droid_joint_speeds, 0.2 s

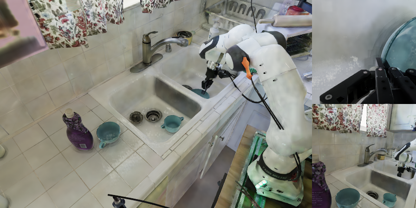R joints -35 56 -20 -83 40 113 -60, 448 -429 -164, 6 44 -90, 21 88 44, 3. Camera 206 568 761, 36 -58 -73, -85 -52 0

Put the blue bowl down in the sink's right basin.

[0.00, -0.01, 0.00, 0.00, 0.00, 0.00, 0.00, 1.00]
